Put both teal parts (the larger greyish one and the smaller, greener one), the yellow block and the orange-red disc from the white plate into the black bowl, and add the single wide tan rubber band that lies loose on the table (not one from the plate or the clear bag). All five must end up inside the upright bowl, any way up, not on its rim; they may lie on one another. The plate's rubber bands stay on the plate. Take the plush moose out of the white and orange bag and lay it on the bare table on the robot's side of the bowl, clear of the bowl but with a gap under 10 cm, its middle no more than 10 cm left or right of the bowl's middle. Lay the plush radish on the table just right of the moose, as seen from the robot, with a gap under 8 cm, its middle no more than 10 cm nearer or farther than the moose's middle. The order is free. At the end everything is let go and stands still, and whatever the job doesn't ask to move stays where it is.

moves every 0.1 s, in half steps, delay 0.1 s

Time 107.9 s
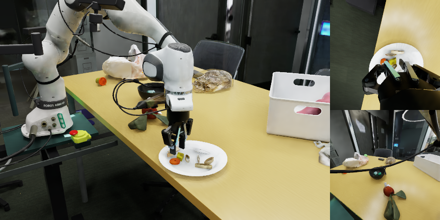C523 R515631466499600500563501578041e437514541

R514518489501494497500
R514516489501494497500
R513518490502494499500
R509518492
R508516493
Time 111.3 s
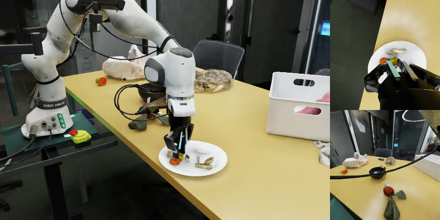C523 R516633465500600501561500579027e439516539

R502502499497500499473
R502472499497500499473
R502444499
R498422520
R489410544
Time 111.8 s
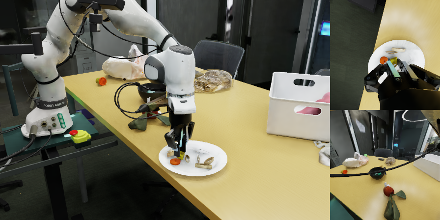C523 R518628464502600499561500580027e436513541

R475418596
R464430640503500505490
R455444672503500505490
R450454687503502505490
R448458688
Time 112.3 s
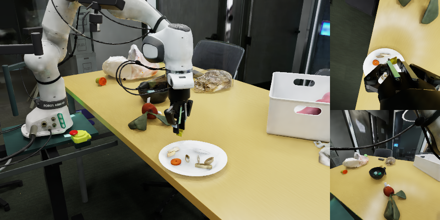C523 R515616487500600500560500580027e426502549

R449460681
R450462676
R453464672
R456466670
R460468669
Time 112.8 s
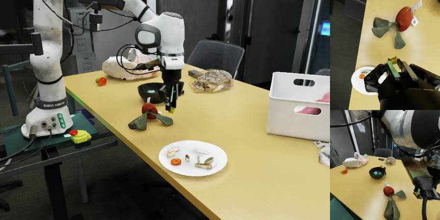C523 R508611523498600501560500580027e409491555

R462470668
R466470666
R467474665
R471478663
R473484662
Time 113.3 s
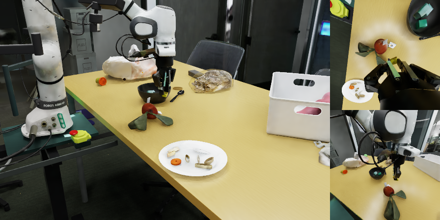C523 R501608558499600502560499580027e396487557

R476488660
R478498659
R479506658
R484528646
R488546637
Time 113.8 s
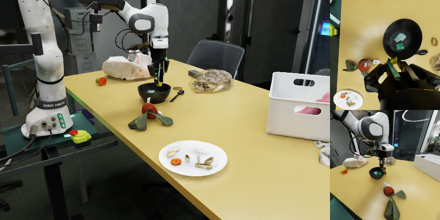C523 R494608591499600502559499581027e394487561

R500568591
R511584549
R518586515499506503490
R523584500501506502490
R522556498
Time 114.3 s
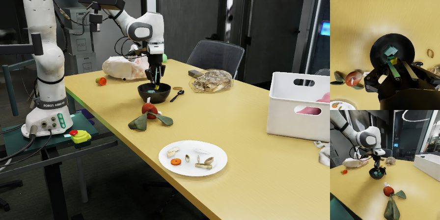C523 R491621603500600500560500580027e399488566

R522532498
R521512497
R521502497
R521500497
R520500498
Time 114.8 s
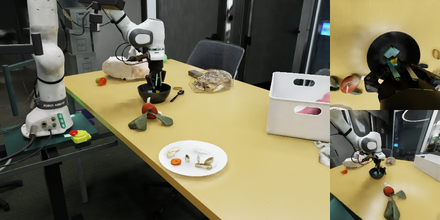C523 R492624603500600501561499579027e403489569

R518502499
R512504500
R505504501
R501504502
hold
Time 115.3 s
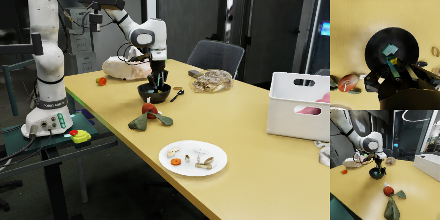C523 R494625603500600501561499579027e404490569

R497498502
R494498501
R494498501
R494498501
R494498501
R494498501
R494498501
R496498500
R496498500
R497498499
hold
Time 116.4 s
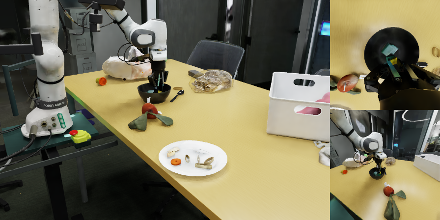C523 R494625603500600501561500579027e404490569

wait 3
R500496500500500500516
R500496500500500500516
R500496500500500500516
R500496500500500500510
R500464500
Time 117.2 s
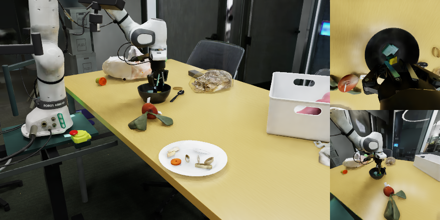C523 R494625603499600501561500579043e403490568

R500434500
R509424448
R517428395
R524452340498494497500
R525476306496484498500
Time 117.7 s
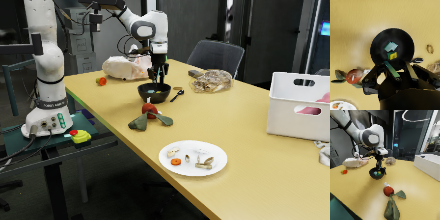C523 R496613594499600503561499579042e398488564

R522494297496474498500
R518506302495466499500
R519510308495460499500
R519510312495454499500
R524512312495450499500
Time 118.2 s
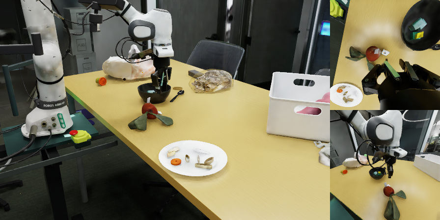C523 R499612558500600503545497589042e397487557

R531514308493448500500
R537518307493446500500
R542522308494446501500
R544526307494446501500
R546528306494448501500
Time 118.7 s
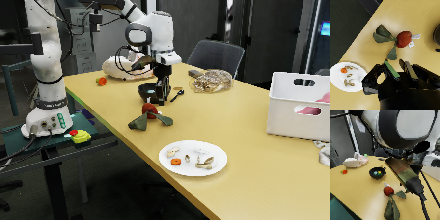C523 R502612523501600503514497599042e403489554

R547530303495450503500
R546534301495452503500
R546536299493456504500
R548540298493460504500
R547546300493468504500
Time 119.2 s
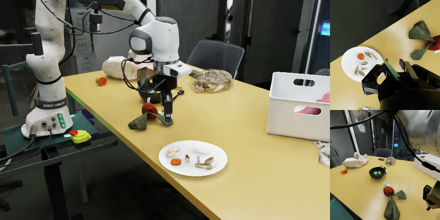C523 R507614489502600502486498599042e418497548

R549552304495476503500
R545562332495484503500
R541570360496490505500
R535560410498494504500
R530544448498496504500
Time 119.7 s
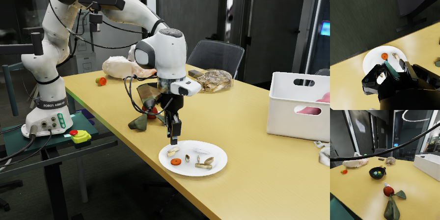C523 R511620463501600501477499597042e430507540

R524528474
R519516484
R512512486
R507512484
R504514486
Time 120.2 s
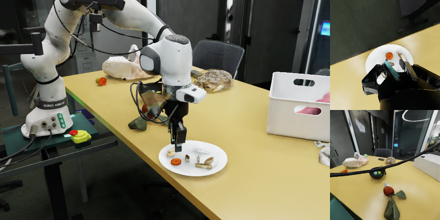C523 R514623459500600501476499597042e435513537

R503514489
R502510492
R502504496
hold
R501496502
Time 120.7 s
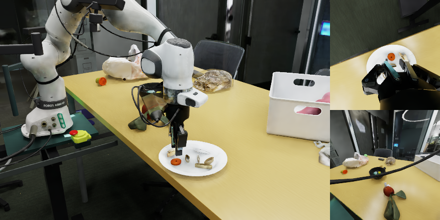C523 R514625458499600501475499597042e436514536

R499496503
R498496501
R497498502
R497498502
R497498502
R497498502
R497498502
R497498502
R497498502
R497498502
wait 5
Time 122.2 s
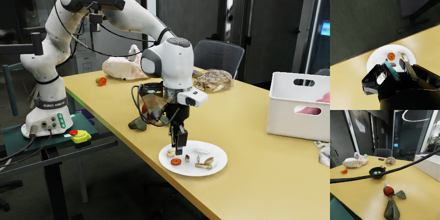C523 R514625458500600501475499597042e436514536

hold
hold
hold
R508516493496498498500
R513530487495498496500
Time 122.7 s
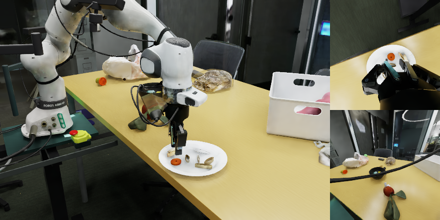C523 R514625458500600500475500597042e436514536

R512542488
R508550490
R507554489
R507556489
R507542489
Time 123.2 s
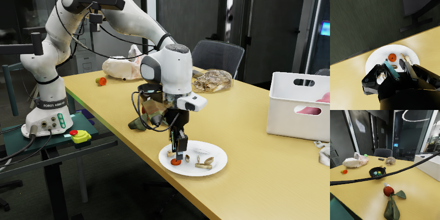C523 R514631458501600498474502597042e437515536

R508530490
R504518495503502501500
R497512499505502501500
R497510499
R499510498
R500508500
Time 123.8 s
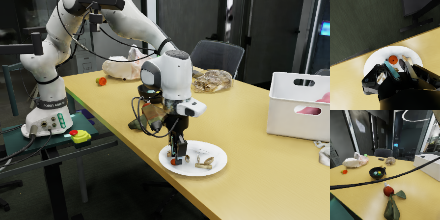C523 R514634457500600498474502597042e438517535

R503508501
R503508501
R503508501
R500508500
R501506497
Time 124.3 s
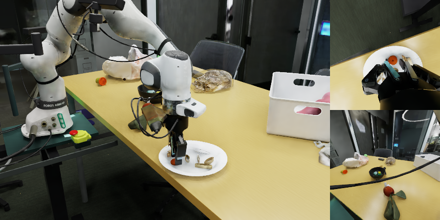C523 R513634458501600500475500597042e438517535

R504504495
R507502496
R507500496
R505500497
hold
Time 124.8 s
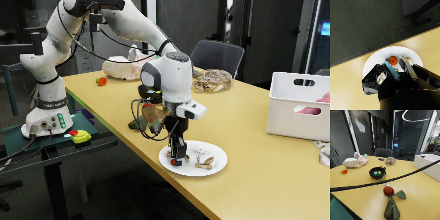C523 R514635458500600501475499597042e438518534

hold
hold
hold
hold
R499498503500500500460
R499498503500500500460
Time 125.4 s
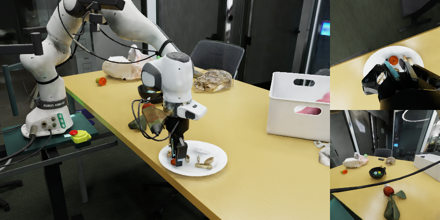C523 R514635457500600500475500597040e439518534

R499498503500500500460
R499498503500500500467
R499498503500500500467
R499498503500500500467
R499470503
R499442503
R494420522
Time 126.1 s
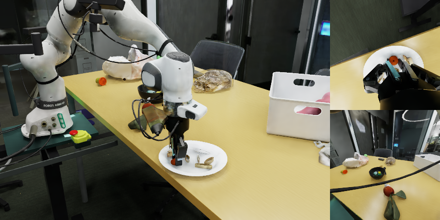C523 R515634458500600501475499597033e437516535

R487406540
R471414589
R458430634496502505490
R445448671496508505490
R438458690498514504490
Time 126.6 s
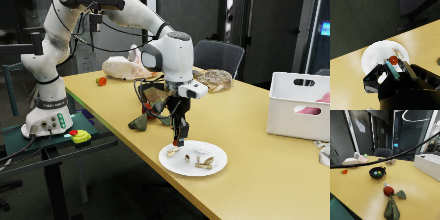C523 R515621468501600502474498597033e432509540

R435464689496522500490
R432468684495528499490
R432470679494536497490
R435472677495540496490
R438476678494544494490
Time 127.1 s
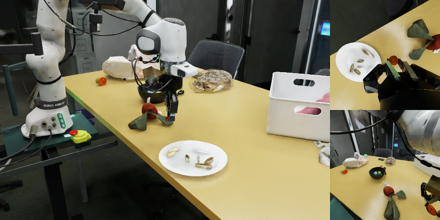C523 R508614507497600502491498600033e415495552

R439478677496546493490
R442480678496548493490
R447482678496548493490
R448484677496548493490
R452488675496548493490
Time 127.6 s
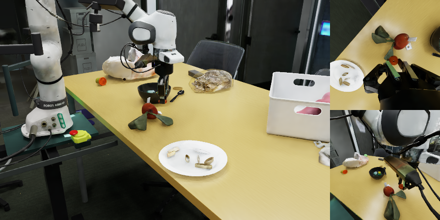C523 R500611541497600502520499598033e399488556

R453492672496546493490
R453496669496544493490
R454502666496540493490
R457506664496536493490
R459516663496526493490
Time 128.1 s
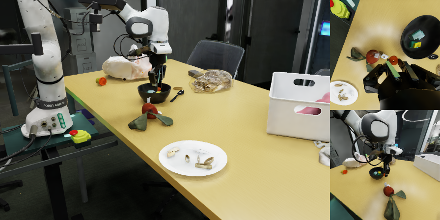C523 R493610576497600502544500590033e392486559

R462524664496518493490
R466544648498512492490
R472564630499508494490
R483580582500506496490
R495590542
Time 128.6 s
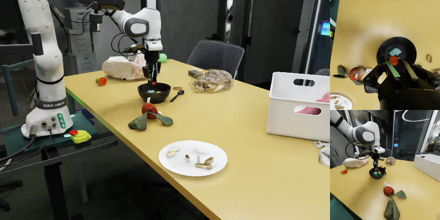C523 R486616604499600500549500587033e393487564

R503568512
R505544501
R504520502501504497490
R504506502502504496490
R505500501501504495490
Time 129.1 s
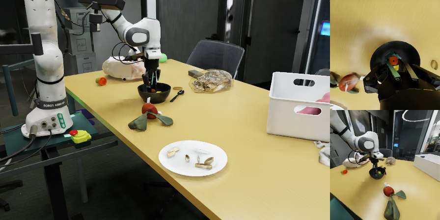C523 R485624605498600499549501587033e399488567

R505500501501504495490
hold
R497504499
R495504499
R495502499
